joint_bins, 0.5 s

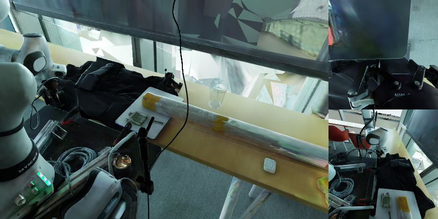R joints 50 33 -6 -138 27 166 17, 339 293 15, -8 0 -100, -2 100 0, 84. Camera -152 -544 745, 66 34 -67, 47 -89 0

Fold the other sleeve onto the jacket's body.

125 135 131 131 129 132 127 243
